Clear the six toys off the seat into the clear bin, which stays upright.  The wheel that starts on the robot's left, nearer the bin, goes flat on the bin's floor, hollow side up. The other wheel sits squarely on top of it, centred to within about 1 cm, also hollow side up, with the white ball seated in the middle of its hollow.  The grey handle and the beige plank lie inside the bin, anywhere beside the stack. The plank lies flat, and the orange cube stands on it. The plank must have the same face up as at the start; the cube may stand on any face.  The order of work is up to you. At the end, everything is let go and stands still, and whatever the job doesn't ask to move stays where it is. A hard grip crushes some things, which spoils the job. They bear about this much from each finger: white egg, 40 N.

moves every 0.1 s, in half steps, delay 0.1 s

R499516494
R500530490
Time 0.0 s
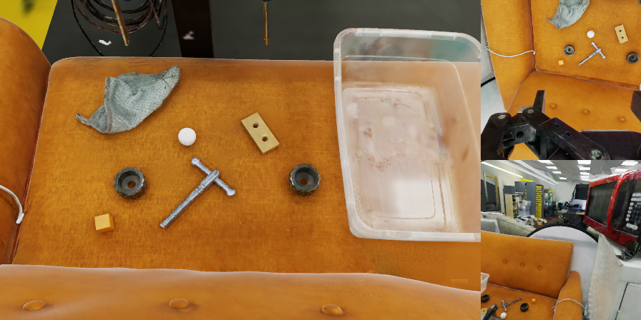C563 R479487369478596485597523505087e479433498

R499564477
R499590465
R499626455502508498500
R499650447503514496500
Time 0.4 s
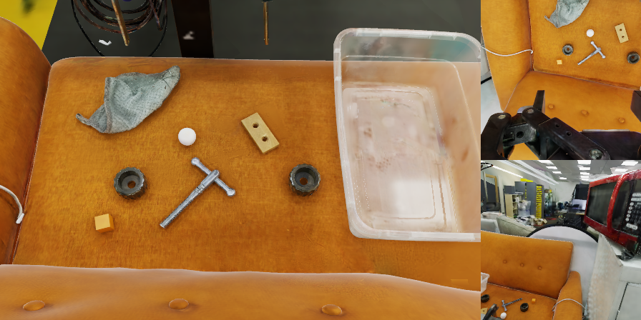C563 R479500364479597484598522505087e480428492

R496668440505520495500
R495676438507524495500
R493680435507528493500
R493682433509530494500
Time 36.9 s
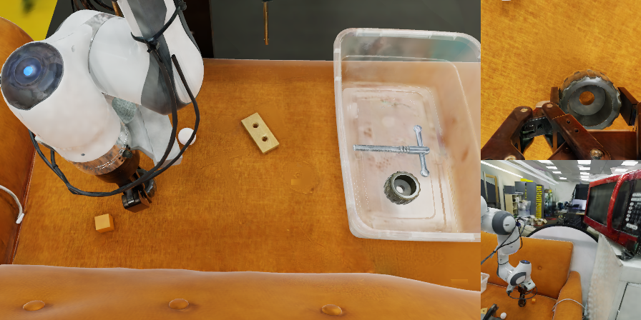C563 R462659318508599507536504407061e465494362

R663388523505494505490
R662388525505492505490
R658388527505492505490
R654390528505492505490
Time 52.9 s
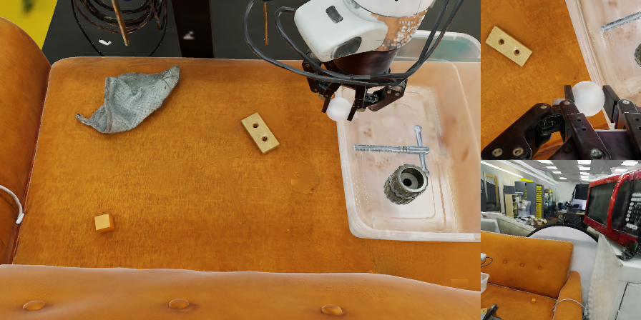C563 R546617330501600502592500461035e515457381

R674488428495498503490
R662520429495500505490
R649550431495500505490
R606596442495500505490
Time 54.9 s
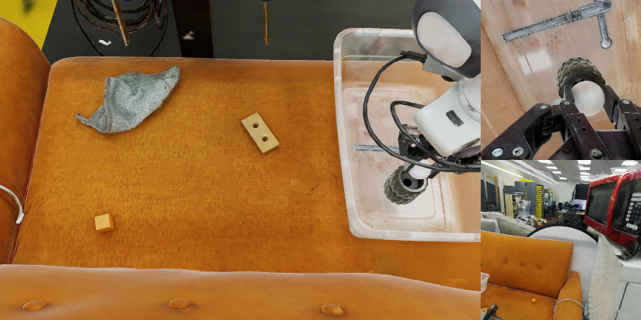C563 R579646319500600502594501466035e530497381

R502516492493502503490
R503508495
R505500497
R504496499
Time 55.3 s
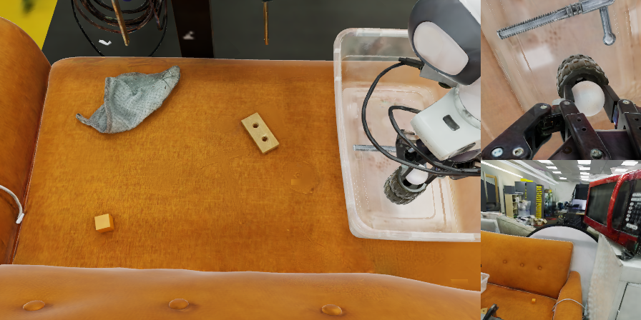C563 R579649318499600499594501465035e530500382

R500494498
R498496500
R496496501
R498498502
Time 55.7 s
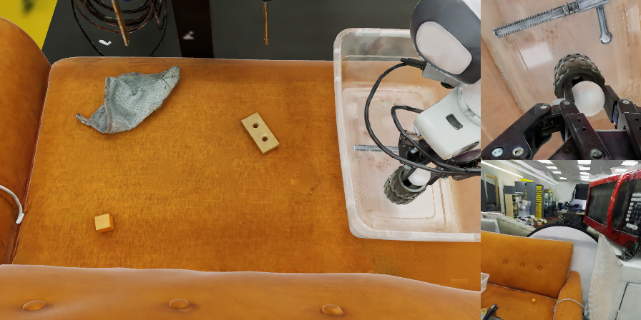C563 R579648318499600499594501465035e531500382

R497498504
R497498504
R497498504
R497498504
R497502504
R497506504
R497508504
R500512502
R500512502502500498520
R500512502502500498520
R500510500502500498520
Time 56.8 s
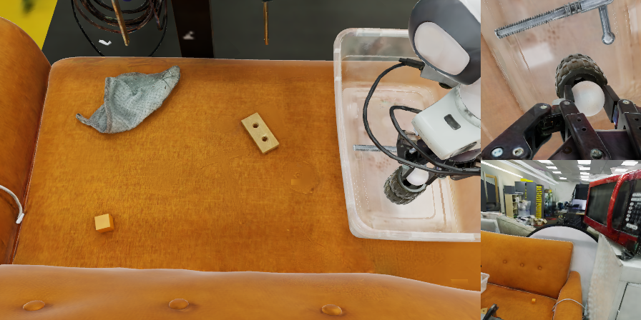C563 R579649318498600499594501465042e530500382

R502508498500500498512
R502490498
R504474499
R504440499502498498500
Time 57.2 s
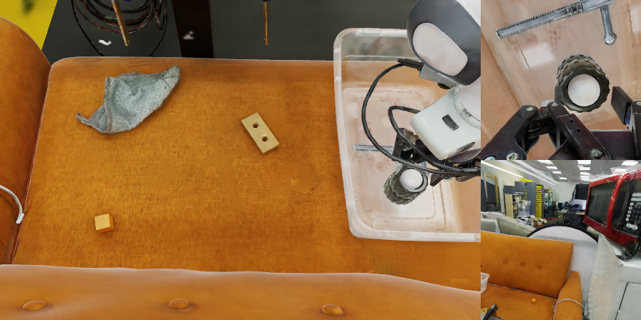C563 R579649318499600499594501465054e530499382

R502406500
R496378507506490499500
R487362516508484502500
R450372535512476502500
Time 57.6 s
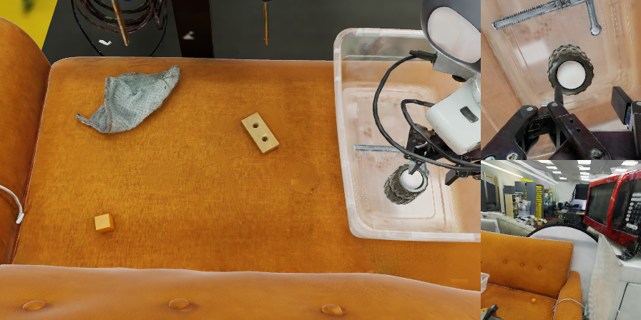C563 R581638315500600497594499466054e530490381

R418386552516470503500
R371414571518460504500
R341432586520452502500
R324450592520444500506
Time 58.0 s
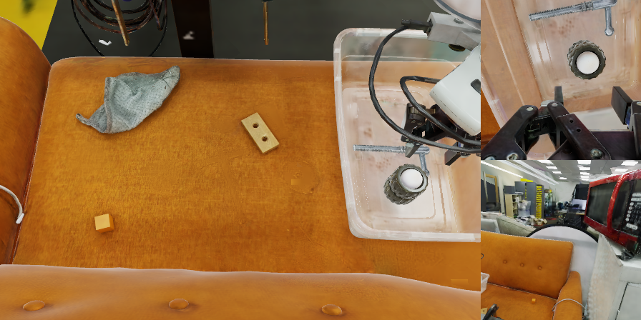C563 R568626319498600503598503482054e523475379

R319458595521440498506
R323474596519438498511
R330486593519438498506
R344516592517440497507
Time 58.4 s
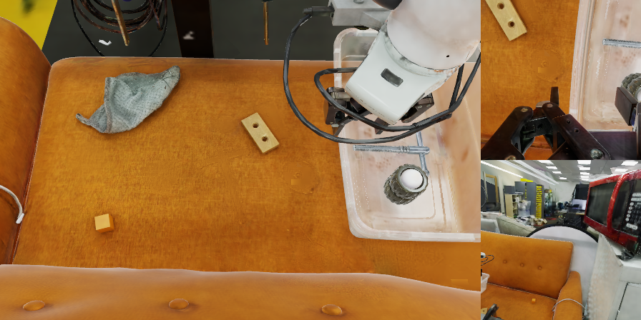C563 R540625330494599512599504512067e511465374

R357542589515442495500
R385576580513446495500
R408604571513452495500
R438616553509462496500
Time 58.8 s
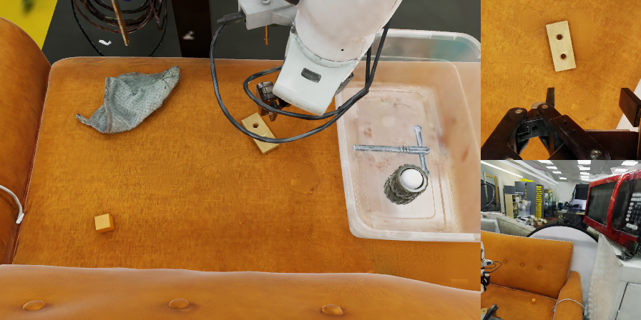C563 R519634342491598518593501538068e503467370

R460618537507468497500
R478598516502478498500
R490576500500486498500
R495546487498490500500
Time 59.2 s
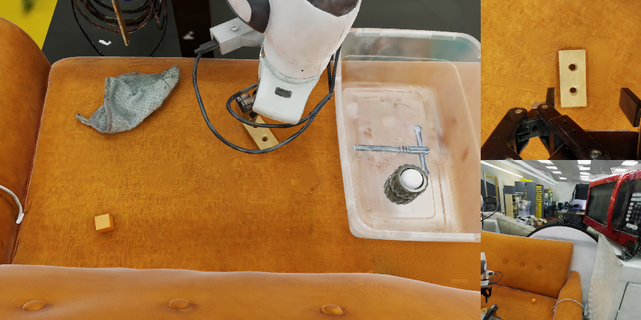C563 R514649350490597521588499547068e501477367

R497524483498492500500
R498510481498494500500
R495504485
R495504487
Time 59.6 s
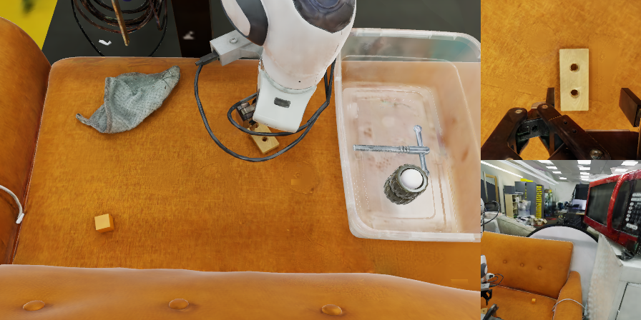C563 R515651349490597521587498548068e501481366

R494504491
R493504493
R497504495
R498504498
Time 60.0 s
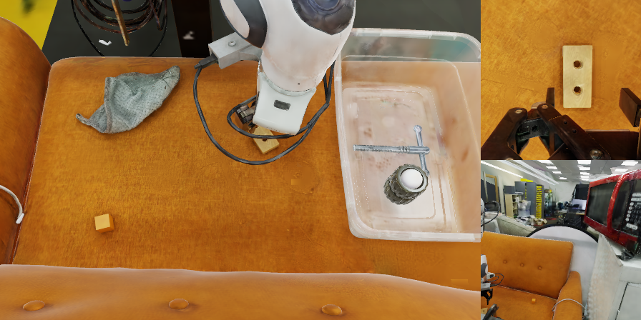C563 R514651348490597520587499550068e501482366

hold
hold
hold
hold
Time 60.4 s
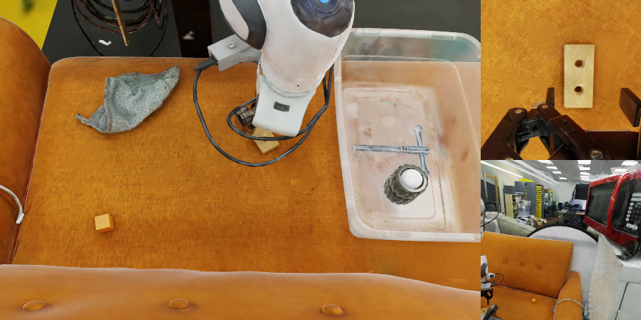C563 R514652348490597520586499550068e502483366

hold
R497510504
R494522507
R494546511498500502500
R493564513
R496570511
R498566508
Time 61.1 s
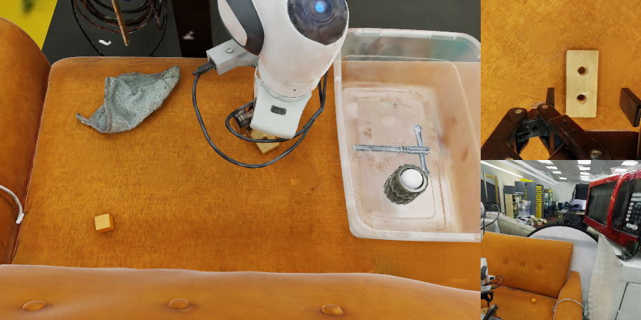C563 R512658350489597520586499551068e503488366

R500554502
R500540498
R503528496
R503520496
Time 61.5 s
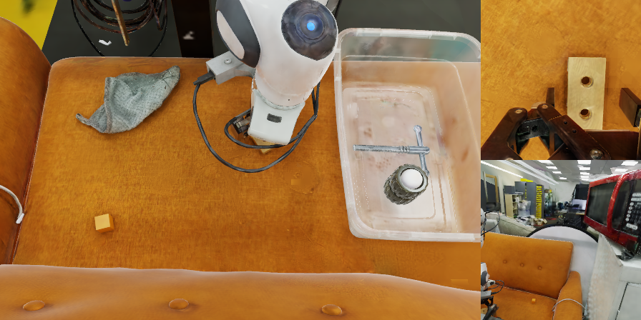C563 R512665351488597520586500552068e503494366

R505514497
R505508497
R505504497
R505502497
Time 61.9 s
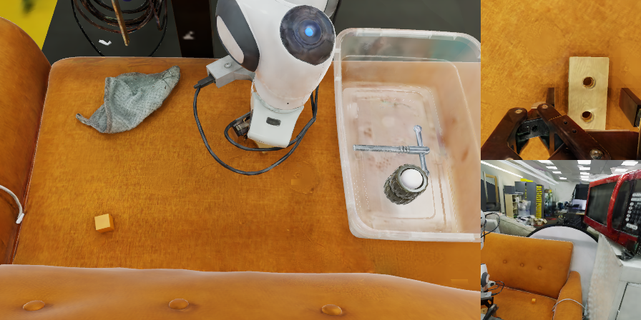C563 R512666351488597520586500552068e503496366

R503502496
R503502496
R502502498498504500460
R502502500498504500460
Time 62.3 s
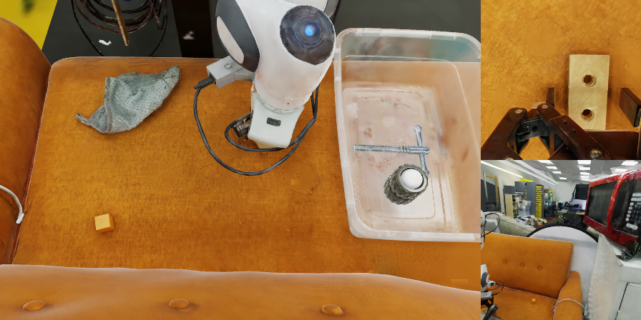C563 R512667350489598519586500552066e503496366

R502500500498504500460
R502500500500502500460
R500498502500502500469
R500498502500502500476
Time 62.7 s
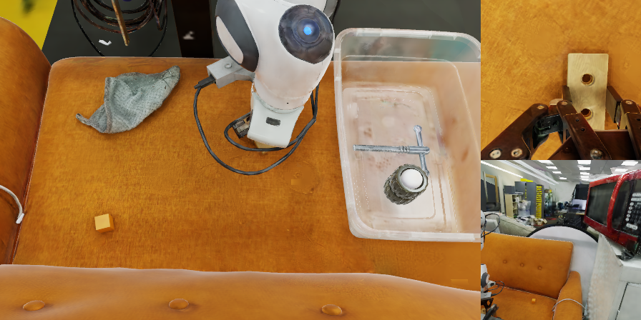C563 R512667350489598519586500551039e503496366

R500498502500502500476
R502484498500500500476
R503468496
R506434489
R510400484502502500490
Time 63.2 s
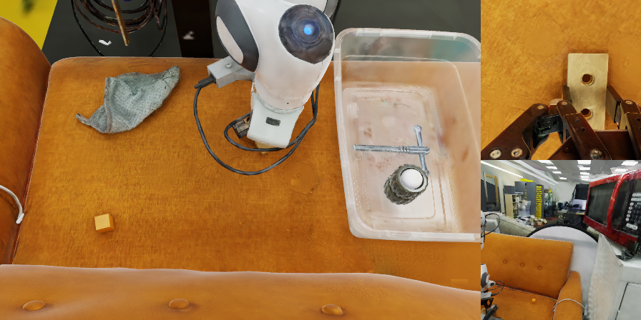C563 R513666349490598518587500550039e503494366

R513354478502506500490
R514320480504512501490
R527300489508516502490
R537292497510520502490
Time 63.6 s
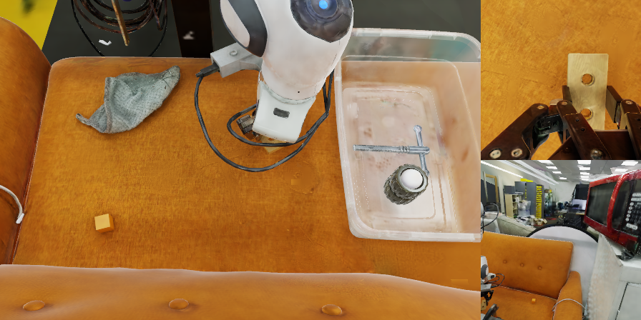C563 R516648342490598516589501546039e503480367

R570314517510524500490
R598340530508526500490
R627386549508528500490
R645422561508528502490
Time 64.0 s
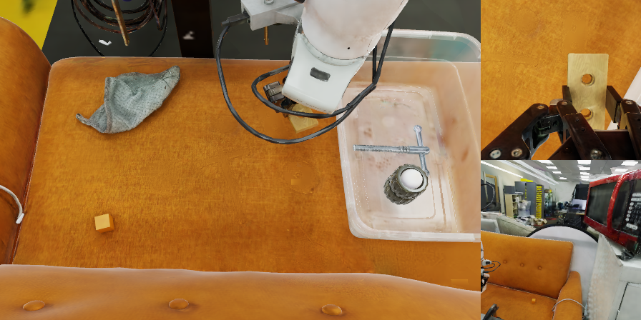C563 R530626342494598519594499533039e505462373

R656460567507528504490
R660484566505530505490
R662506556505530505490
R662524548505530503490
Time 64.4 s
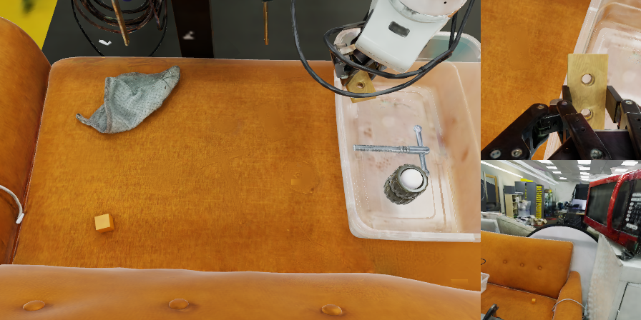C563 R556621352496598521598500518039e515460379

R649558539505528503490
R634588532506526501490
R592624517506524501490
R558650506506522501490
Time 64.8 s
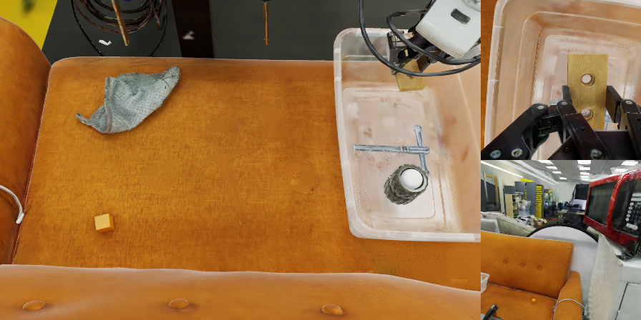C563 R577629360498597522600501505039e525470382

R528658494506518501490
R512656482502514500490
R508630479500508498490
R512604480
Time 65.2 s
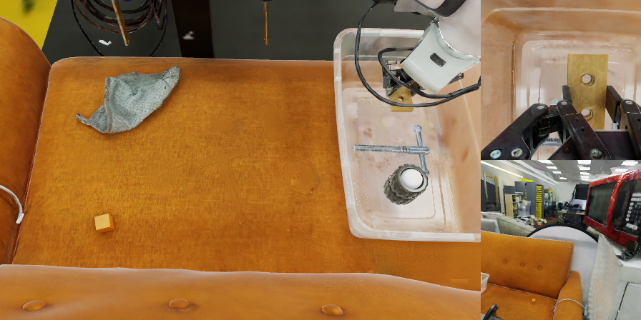C563 R578651361499597525600502497039e530489381

R516572483
R516550483
R514532482
R511522486
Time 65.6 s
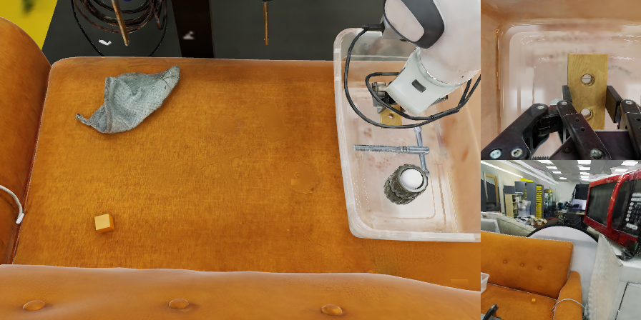C563 R579661360500597525600501495039e530500381

R506512489
R504506491
R502502492
R501500494
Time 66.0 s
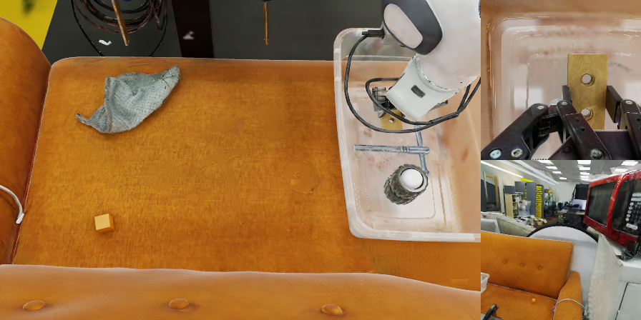C563 R580662360501597524600500495039e530502382

R499500494
R499500496
R499500496
hold
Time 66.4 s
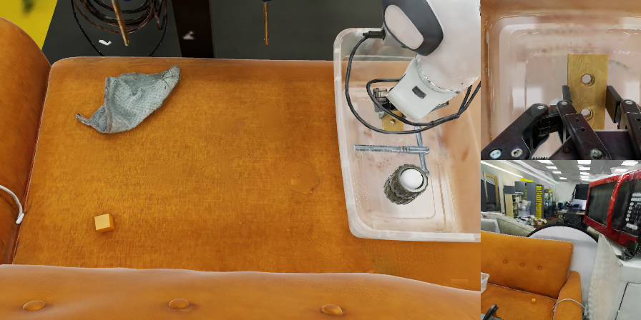C563 R581662359501597524600500495039e530502382

hold
hold
hold
hold
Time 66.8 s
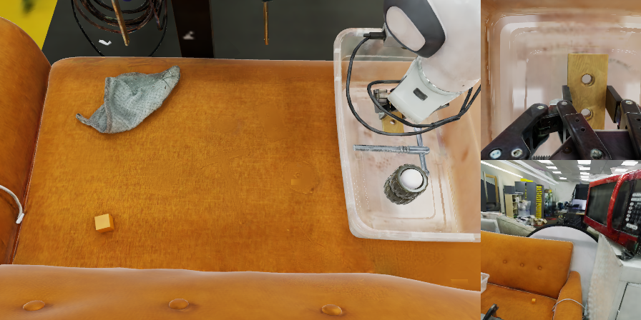C563 R580662359500597525600501496039e530503382

hold
hold
R500500500500500500519
R500500500500502500519
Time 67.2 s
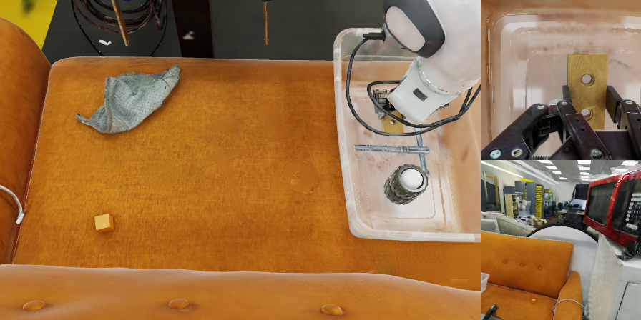C563 R580662359500597525600501496039e530503382

R500500500500502500519
R500500500500502500512
R500482500
R500466500
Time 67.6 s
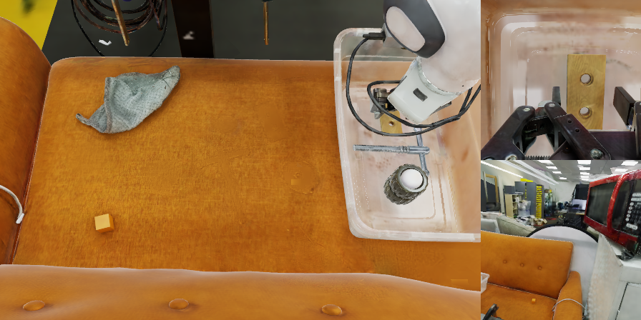C563 R580662359500597525600501496058e530502382

R500426500
R498388502
R494340507500498502500
R489306512500498502500
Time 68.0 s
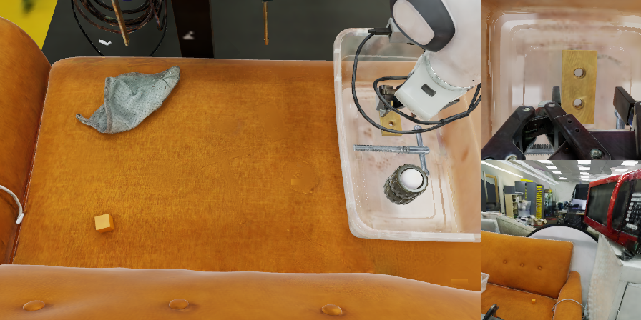C563 R582654357501597523600500497058e530494382

R470298514500498502500
R454304515500498502500
R405340503498498502500
R363372490498496502500
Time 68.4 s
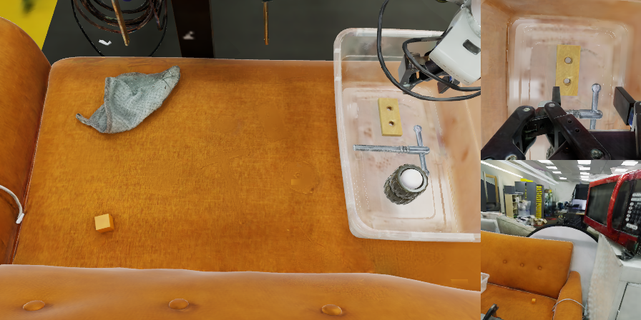C563 R581629354500598521600500500058e526473382

R324416474496494501500
R304446459494492499500
R301472453490490498500
R308488450491488496500
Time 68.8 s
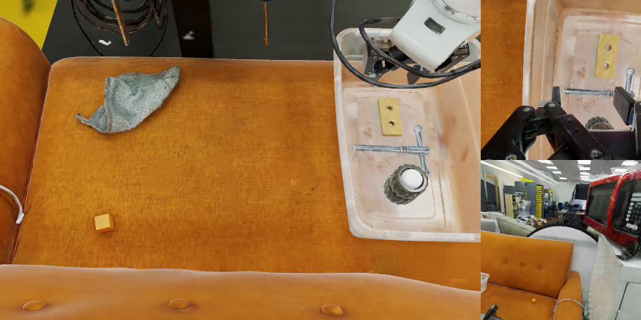C563 R555621346499598519600501502058e515461379

R318500450489486496500
R327506450489486496500
R331510447489486496500
R334516445489486496500
